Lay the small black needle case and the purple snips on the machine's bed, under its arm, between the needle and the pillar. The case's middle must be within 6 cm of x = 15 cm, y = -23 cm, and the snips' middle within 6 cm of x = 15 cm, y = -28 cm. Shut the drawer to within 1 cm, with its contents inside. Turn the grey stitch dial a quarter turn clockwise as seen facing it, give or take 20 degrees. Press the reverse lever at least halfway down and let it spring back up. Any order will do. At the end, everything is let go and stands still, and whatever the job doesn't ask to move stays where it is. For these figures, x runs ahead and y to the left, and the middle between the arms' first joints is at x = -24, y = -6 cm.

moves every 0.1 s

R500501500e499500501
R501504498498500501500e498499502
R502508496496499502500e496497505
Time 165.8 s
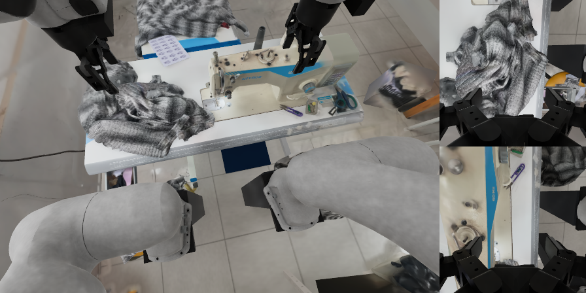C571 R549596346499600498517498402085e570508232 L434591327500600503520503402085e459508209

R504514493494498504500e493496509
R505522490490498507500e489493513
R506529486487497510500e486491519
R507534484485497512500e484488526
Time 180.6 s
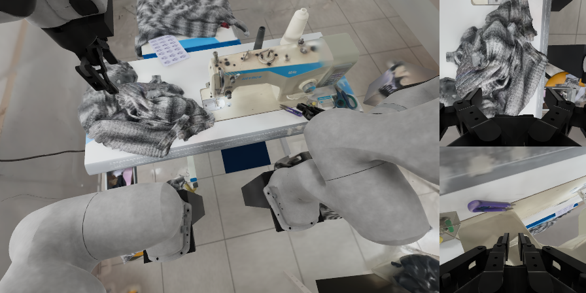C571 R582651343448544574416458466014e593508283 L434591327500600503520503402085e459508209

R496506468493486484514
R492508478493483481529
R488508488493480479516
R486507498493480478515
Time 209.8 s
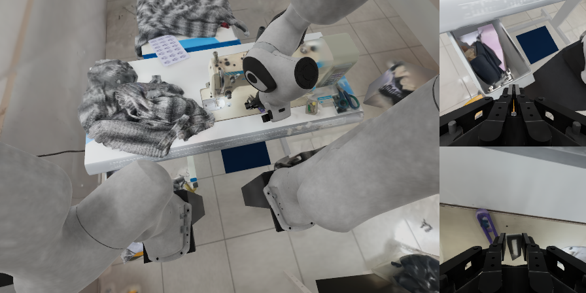C571 R535658349484593533407498462022e549506291 L397666243538580546591476467001e413511257

R490505503501495498490 L496516483501494503499
R491504502501496499490 L496514485501495503499
R493503501501497499490 L496512487500496502499
R495503501e489502499 L496511489500496502499
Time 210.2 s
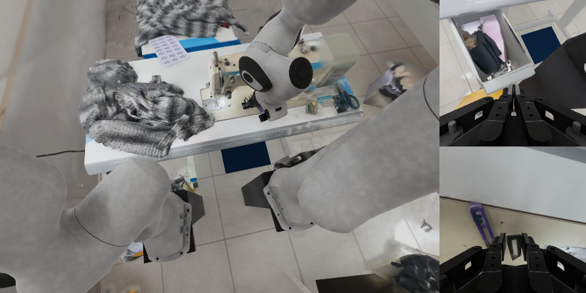C571 R532659350484593534409499459022e547507293 L398669239534580549593477472001e408514257

R496503501501498499490e489502498 L495511491500497502499
R495503501 L495511491501497502499
R494503500500498499490 L495511490501497503499
R496503500 L495509492501498502499
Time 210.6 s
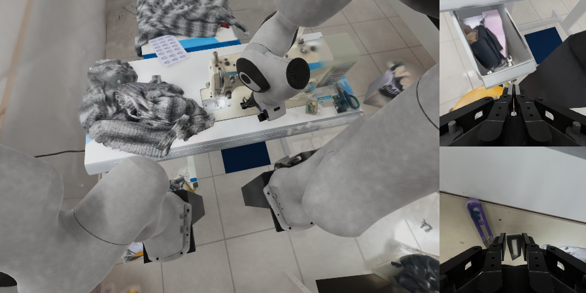C571 R531660351484592534410500457022e545507292 L398671237531581550594479475001e406516257

R498502499 L495507494
R500502499 L494506497
R500502498 L493505499
R500501498 L494505499
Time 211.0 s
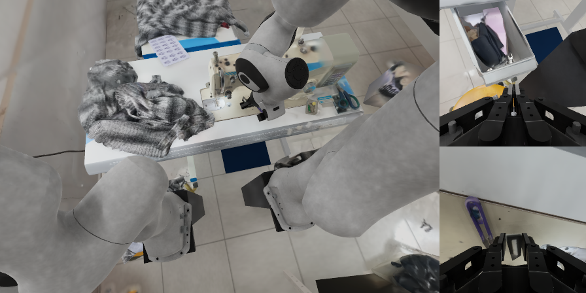C571 R531660352484592534410501457022e544507293 L398671236530581551595479476001e404517257

R500501498 L496504498
R500501498 L498503498
L499502498
hold
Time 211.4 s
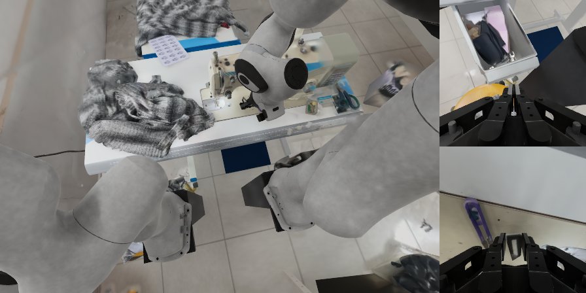C571 R531660351484593534410500457022e543507293 L397673236530581551595480476001e402518257

hold
hold
hold
hold
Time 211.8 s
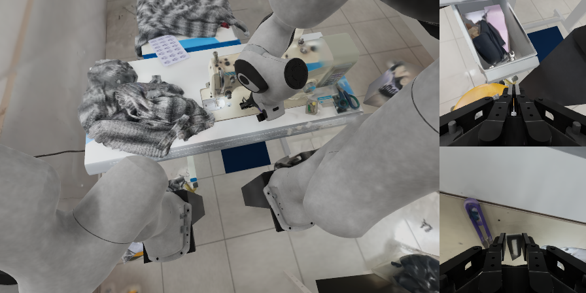C571 R531660351484593534410500457022e543508293 L397673236531581551595479475001e402518258

hold
hold
hold
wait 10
R499502501 L499513503
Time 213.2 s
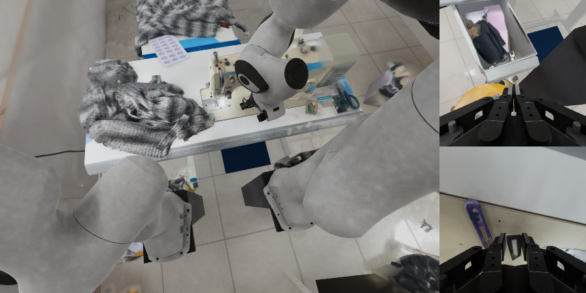C571 R531660351484593534410501457022e543508293 L397673236530581551595480476001e401519258

R499504502 L499528505
R499506502 L500541505
R499509503 L501546509498502498499
R500512504 L501547515497503497499
